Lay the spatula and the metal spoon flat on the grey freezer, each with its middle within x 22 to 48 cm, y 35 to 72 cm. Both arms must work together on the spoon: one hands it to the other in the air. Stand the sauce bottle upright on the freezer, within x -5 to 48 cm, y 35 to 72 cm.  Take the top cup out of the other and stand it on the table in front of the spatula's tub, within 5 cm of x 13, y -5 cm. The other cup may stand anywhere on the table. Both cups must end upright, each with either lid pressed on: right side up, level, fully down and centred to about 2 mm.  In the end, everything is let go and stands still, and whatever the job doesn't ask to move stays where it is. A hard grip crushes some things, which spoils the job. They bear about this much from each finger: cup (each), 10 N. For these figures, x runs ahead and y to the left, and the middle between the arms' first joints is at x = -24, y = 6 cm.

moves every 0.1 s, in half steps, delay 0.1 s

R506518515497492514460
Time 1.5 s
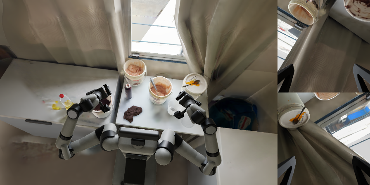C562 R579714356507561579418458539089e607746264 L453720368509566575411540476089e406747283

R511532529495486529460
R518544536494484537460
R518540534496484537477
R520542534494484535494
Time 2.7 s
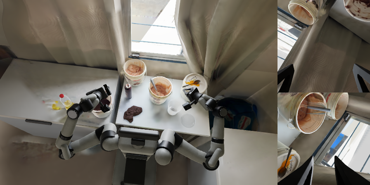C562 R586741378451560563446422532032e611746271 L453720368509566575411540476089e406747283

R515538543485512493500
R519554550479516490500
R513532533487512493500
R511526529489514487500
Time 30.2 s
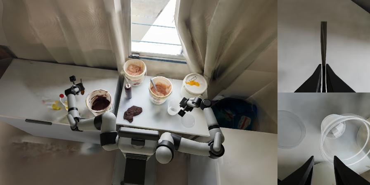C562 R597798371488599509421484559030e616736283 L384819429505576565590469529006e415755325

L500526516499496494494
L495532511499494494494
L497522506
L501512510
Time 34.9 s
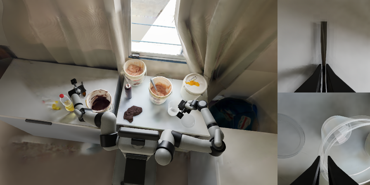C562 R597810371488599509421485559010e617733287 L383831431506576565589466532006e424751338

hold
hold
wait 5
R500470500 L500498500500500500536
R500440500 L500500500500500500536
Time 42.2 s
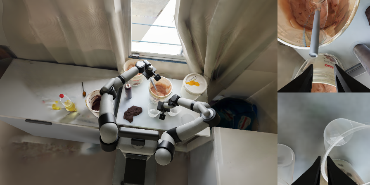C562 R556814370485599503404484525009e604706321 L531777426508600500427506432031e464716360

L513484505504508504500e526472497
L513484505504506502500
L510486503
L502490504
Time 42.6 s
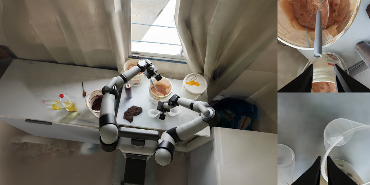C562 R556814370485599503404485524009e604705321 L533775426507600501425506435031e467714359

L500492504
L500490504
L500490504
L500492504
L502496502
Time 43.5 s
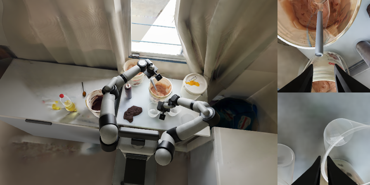C562 R556814371485599503404485524009e604705321 L533774427507600502425506434031e467713359

hold
R502500500500500500518 L510516499498498500500
R500500500500500500518 L518532496496494500500
R500500500500500500512 L521540494
L516542496
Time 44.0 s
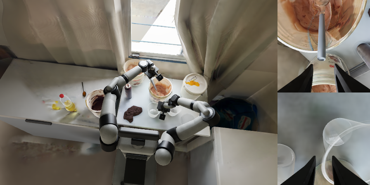C562 R556814371485599503404485524026e604704321 L537778426508600500426506433031e470715360

R508472497498502500500 L504538500
R518444496496504500500 L498536500
R518438502496502500500 L496528500e512502499
R534462500486508505500 L498532498e514502499
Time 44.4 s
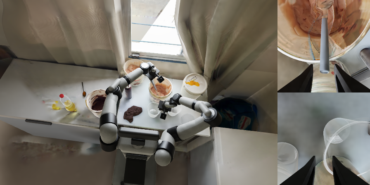C562 R557806370484599502405484527026e604702319 L537784426507600500427506432031e472717360

R554484492473516511500e506506495 L500532498
R566494499477524508500e511514491 L506516499498500500468
R562496496482524504500 L502510498498500502468
R559498490494530499500 L498508498500500502483
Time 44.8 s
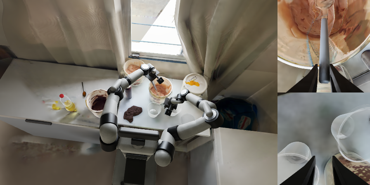C562 R568804368476596488411483542026e606700315 L538787426507600500427505432013e474717360

R562494498505534491500 L498506498500500502488
R559490502511534489500 L496504498500500502488
R558490500513534489500 L496504498500500502488
R555490502513532489500e513484452 L496504500
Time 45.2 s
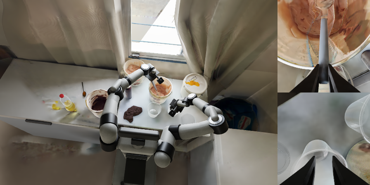C562 R581805367481598498424487564026e609698308 L538787426507600500426505432013e474717360

R541488506511526491500e505482467 L498504500
R533490507509520493500 L496504500
R521494504506510495500 L496504500
R516496502504508496500 L498504500
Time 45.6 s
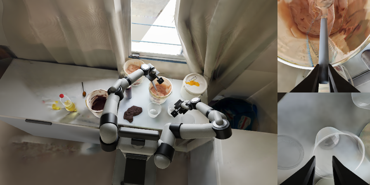C562 R588803367486599506434486574026e610695302 L538787426507600500426505432013e474717360

R518498500504510496500 Le506492497
R520500498504512496500 Le506490497
R518498500504510498500
R516496500504508498500
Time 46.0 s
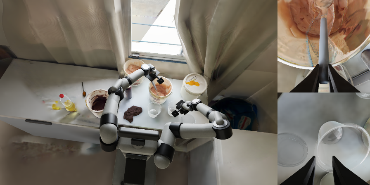C562 R591803367488599509440486579026e609692301 L538787426506600500426505432013e475717359

R518498500504508496500
R516498500504508496500
R510498499502506498500
R504498500
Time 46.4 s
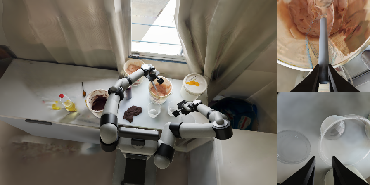C562 R594803367491599512444485582026e608691301 L538788426506600500426505433013e475717359

hold
L500496500
L500496500
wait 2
R500518496
R497532492
R497532490
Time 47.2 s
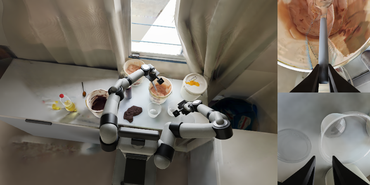C562 R595805366492599512445486582026e608692301 L538788426506600500426505433013e475717359

R494526497
R494522505
R496522504
R500516500
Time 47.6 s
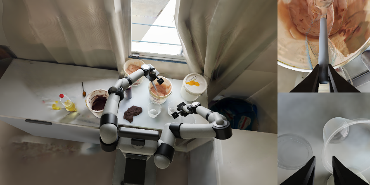C562 R593810365491599512444485582026e610695302 L538788426506600500426504432013e475717359

R502512504
R505512508
R503516506
R502518504
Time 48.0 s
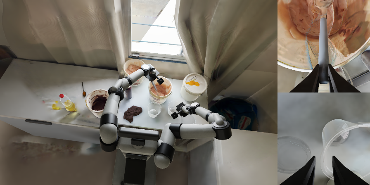C562 R592812366490599512444484582026e611698302 L538788426506600500426504432013e475717359

R504514504
R506508501500500498495
R506504501500498498495
R506502503500498498495
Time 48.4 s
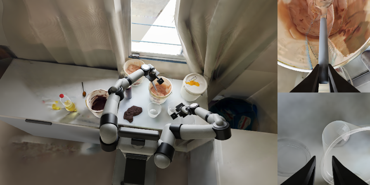C562 R592814366490599512444484582021e612700302 L538788426506600500426504432013e475717359

R506502503500500498495
R504500504500500498495
R504500502500500498495
R504500500500500498495
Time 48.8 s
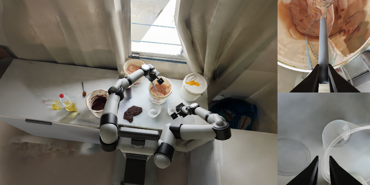C562 R592814366490599512444485582015e612700302 L538788426506600500426504432013e475717359

R502502500500500498495
R502500500500500500495
hold
hold
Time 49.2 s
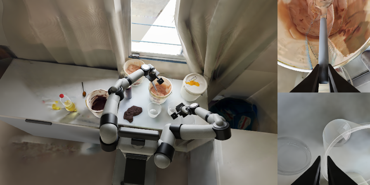C562 R593814366491599512444485582009e612700302 L538788426506600500426504432013e475717359

hold
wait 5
R508474499500506500500 L487474513
R518444500500512500500 L473448527
R531450509502522500500 L466430536
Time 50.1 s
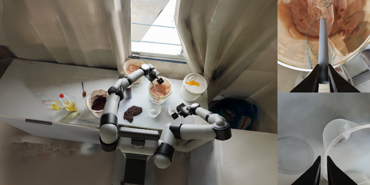C562 R595810365492599511448486585009e611698301 L536785427506600499425503433013e475715359

R539472512504528498500 L468426536
R534496500500524500500 L480450522
R538496502500524500500 L486450516500500496490
R543492508502528500500 L483440514497498494490
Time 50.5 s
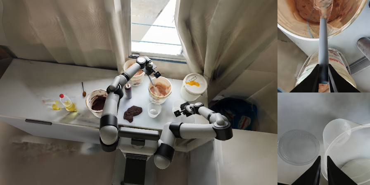C562 R601807366493599513462486591009e609693300 L530774433506600499426504433013e473710359

R543494504502528498500 L482436516499498494490
R545496503502530498500 L471462507496494482490
R553496505502536500500 L459490496491490469490
R561496504500542498500 L440504500488484463490
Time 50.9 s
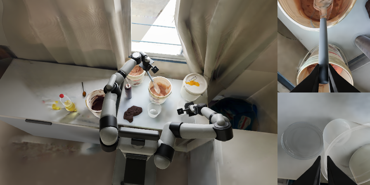C562 R611807366497599514483485597009e609692299 L525764434519598497430512430013e466708358

R559496504500542498500 L432516501486482463490e417516493
R557498502500540500500 L439514498488484463490e424520488
R560502498500540500500 L449506495490488463490
R558504498500540500500 L451506495490488461490
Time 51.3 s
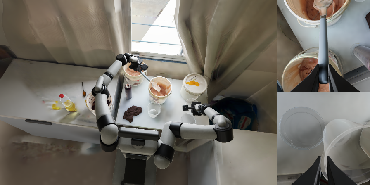C562 R622806367501599515510485598009e610694298 L511767434543590492442520421013e450711356

R558504498498540500500 L448504499490486459490
R554504498498538500500 L446504500488484461490
R550506501500536500500 L447504497488486461490
R537512504500526500500 L451502497490486461490
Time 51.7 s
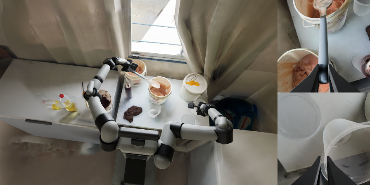C562 R634807367506599515536484592009e612698297 L499768433566575491457527414013e439718353

R524524499498520500500 L449502497490486461490
R508534497498510502500 L449504497490486461490e462550480
R502540498 L447506497488486463490e466554481
R500524498 L447512493486486465490
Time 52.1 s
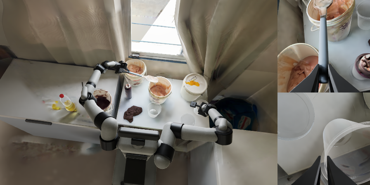C562 R637812367506599514543485589009e614703296 L488768433584554495475530408013e431725349

R502508498 L449512495487486467490
L449510497489486469490
R504498500 L446510500487484471490
R504498500 L444512500487482475490
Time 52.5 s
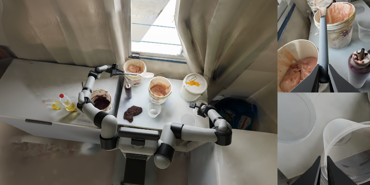C562 R636814367506599514543485589009e614706296 L478770432594535499490525404013e427733346

R504498500 L444514500486482477490
R504498500 L444516502486482479490
L444516502484482482490
L440520500482478484490
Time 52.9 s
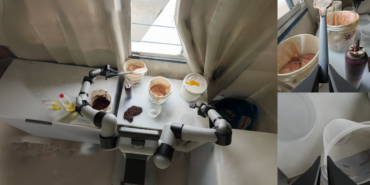C562 R637814367506599513543485589009e614706296 L467773432597523508505515401013e423737342

L434524501480476486490e477522474
L444522502483480490490e482520478
L452522501483482492490
L450524501479480492490
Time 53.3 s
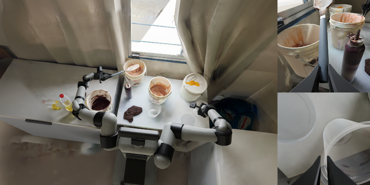C562 R637814367506599513543485589009e614706296 L454780431596519519520501402013e419739338

L456516505483482494490
L448524501484482498490
L444530502482480498490
L450528501484482498490
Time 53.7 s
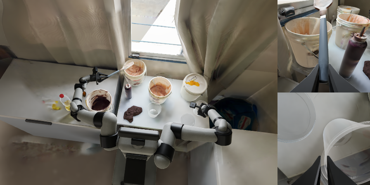C562 R637814367506599513543485589009e614706296 L445783432594520529531489406013e417738336

L449534497484480502490
L449538497485478506490
L457530496488484505490
L461534496491484509490e488508483
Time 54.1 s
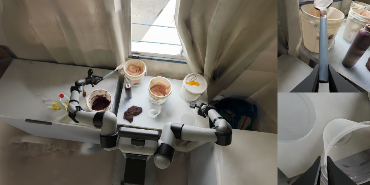C562 R637814367506599513543485589009e614706296 L433790431588527539544481412013e415738333

L455544497491480513490e486508481
L461542492491486511490
L463544490493486515490
L461550490494484521490
